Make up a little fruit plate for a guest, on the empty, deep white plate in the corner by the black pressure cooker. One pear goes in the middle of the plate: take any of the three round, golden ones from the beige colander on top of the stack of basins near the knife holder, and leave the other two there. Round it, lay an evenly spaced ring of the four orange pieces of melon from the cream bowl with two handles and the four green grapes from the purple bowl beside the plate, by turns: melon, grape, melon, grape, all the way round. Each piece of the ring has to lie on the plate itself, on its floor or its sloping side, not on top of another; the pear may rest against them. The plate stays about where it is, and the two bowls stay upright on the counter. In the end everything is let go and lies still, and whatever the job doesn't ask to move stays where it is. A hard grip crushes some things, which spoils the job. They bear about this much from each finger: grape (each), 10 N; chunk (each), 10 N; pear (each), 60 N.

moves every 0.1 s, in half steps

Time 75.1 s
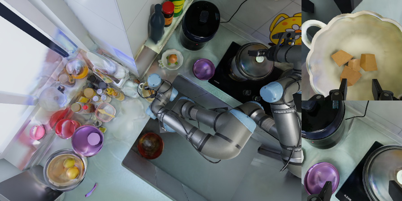C585 R655698341496588547600499509088 L510778301498600502405499469042

L486504482508392501500
L486504482510392501500
L486506484510392499500
L486506484510392499500
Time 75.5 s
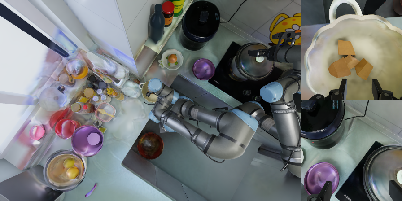C585 R655698341496588547600499509088 L508779297495600506448502415042

L484512484512392498500
L486516486512392498500
L485534490512408498500
L487548494510426497500
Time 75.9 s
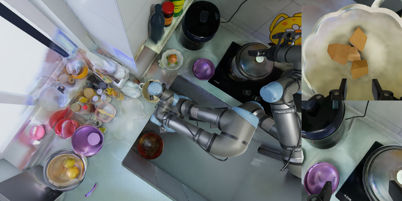C585 R655698341496588547600499509088 L505784295492599509509510401042

L490564499505460497500
L493570505502484498500
L497556506
L497538504
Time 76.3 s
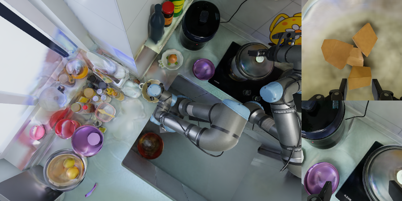C585 R655698341496588547600499509088 L504795295491599510521511403042

L500514502
L500506500
hold
hold
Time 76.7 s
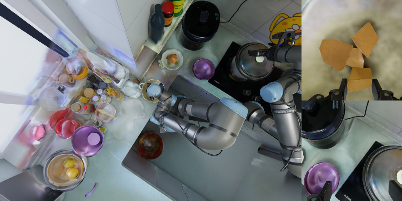C585 R655698341496588547600499509088 L504796295491599510521511403042

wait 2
L500500500500500500492
L500500500500500500492
L500500500500500500492
hold
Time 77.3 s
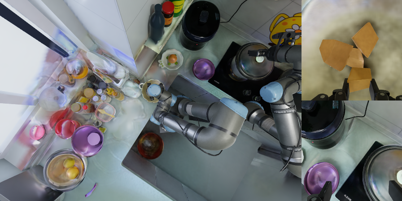C585 R655698341496588547600499509088 L504796295492599510521511403034

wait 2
L500500500500500500509
L500500500500500500509
L500500500500500500508
hold
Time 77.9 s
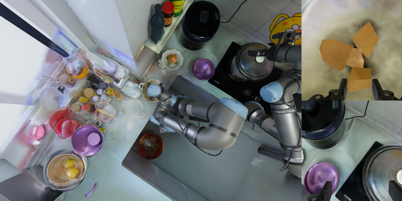C585 R655698341496588547600499509088 L504796295492599510521511403043

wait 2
L500500500500500500491
L500500500500500500491
L500500500500500500492
hold
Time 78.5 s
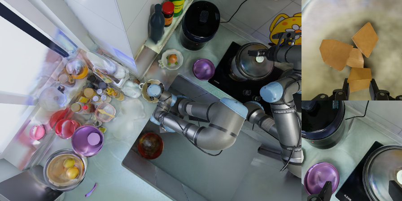C585 R655698341496588547600499509088 L504796295492599510521511403034

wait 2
L500490500
L502478498
L503448494
L505426493
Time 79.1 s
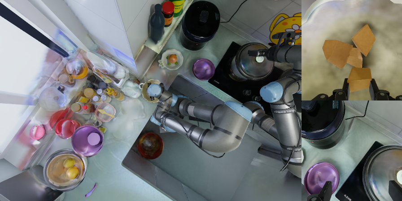C585 R655698341496588547600499509088 L504790295492599510521511403034

L503426494
L505444497
L502472498
L500488500
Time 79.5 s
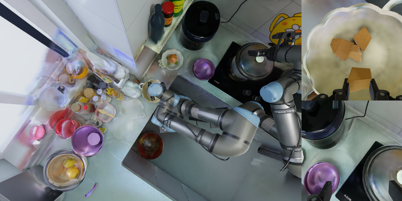C585 R655698341496588547600499509088 L505781294491599510521511403034

hold
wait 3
L504478501
L506456503
L525438538501498504500
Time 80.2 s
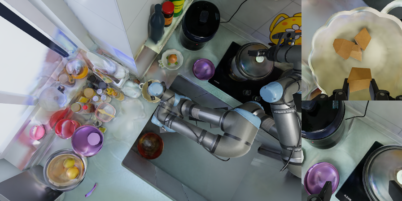C585 R655698341496588547600499509088 L506776295491599510521512403034

L541438572505494509500
L559470613506492513500
L561500629508492513500
L568528640506492513500
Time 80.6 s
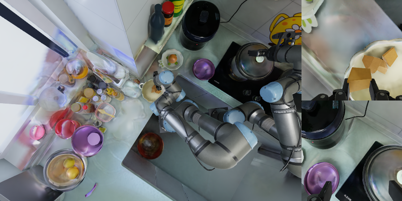C585 R655698341496588547600499509088 L516772315483598514524517404034

L564530640508492513500
L564534640508492515500
L561534642508492515500
L564538640508492515500
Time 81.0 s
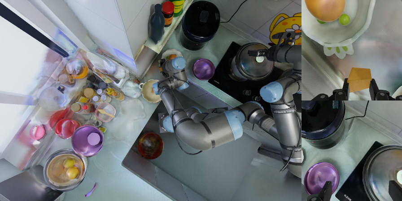C585 R655698341496588547600499509088 L527778341473595517527525407034

L562546638508492513500
L551562612509494511500
L540572588507494509500
L520564545503496505500
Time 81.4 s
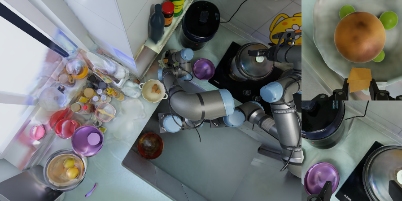C585 R655698341496588547600499509088 L536789361466592521529531409034

L511548522
L500524502
L502512500
hold
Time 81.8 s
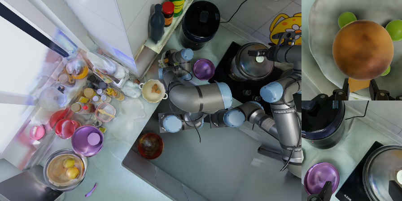C585 R655698341496588547600499509088 L537793362466592521529531410034

hold
hold
L500502498500500502508
L500500498500500502508
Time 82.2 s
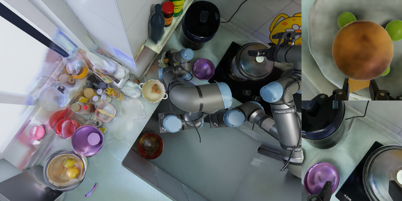C585 R655698341496588547600499509088 L537793362466592521529531410038

L500500500500500500508
hold
hold
hold
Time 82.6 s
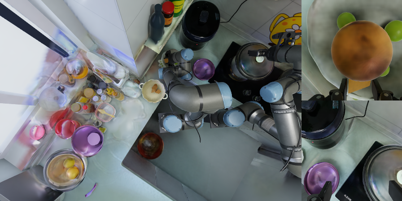C585 R655698341496588547600499509088 L537793362466592521529531410042

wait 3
L507480493500498500500
L512460485502496498500
L505432448508478485500
L492424412512460471500
